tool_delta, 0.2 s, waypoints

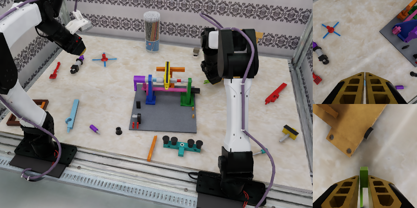R 236 721 877, 22 94 26, 31 18 -93, 11. L -271 539 820, 42 84 35, 67 -2 -74, 0. Camera 755, 0 70 71, 100 1 0

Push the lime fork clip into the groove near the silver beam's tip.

R491489463507497481489 L513527533484507517500
